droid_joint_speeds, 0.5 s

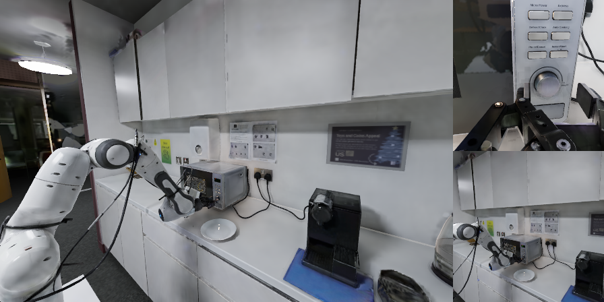R joints 1 26 0 -118 -164 128 -10, 763 -30 91, 98 -20 -6, -20 -98 1, 56. Camera -7 -703 540, 80 59 -13, 59 -81 -2

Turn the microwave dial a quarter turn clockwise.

[0.00, 0.04, -0.01, 0.07, 0.00, 0.03, 0.00, 0.36]
